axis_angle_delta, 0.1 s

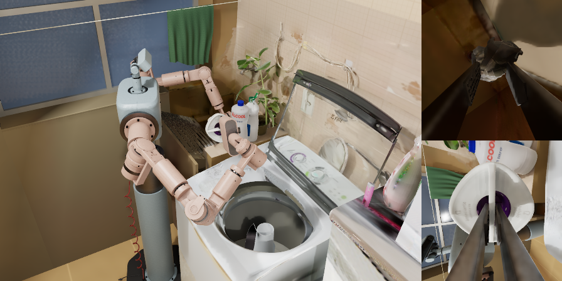R 355 -198 724, -8 93 -35, 13 -34 -93, 7. L 548 296 214, 22 18 -96, 96 -21 18, 38. Camera 115 -1554 1603, 11 82 -56, 99 -14 0

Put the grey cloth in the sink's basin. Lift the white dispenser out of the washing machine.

right position: 0.0 0.0 0.0; gripper: 0.0
left position: -1.5 -1.0 -6.1; rotation: -0.57 0.36 0.74 11.3; gripper: 0.0
